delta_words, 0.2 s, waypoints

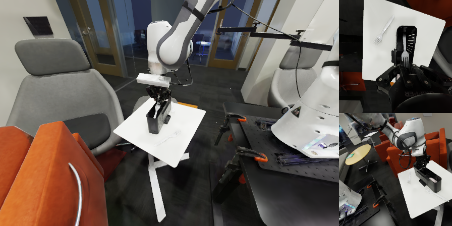R -46 343 530, 0 100 -1, -96 0 27, 21. Camera 468, 2 61 79, 100 -3 0

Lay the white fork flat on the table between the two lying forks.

R right 4 up 32 away 8 tipnear 2 tipleft 1 close 21
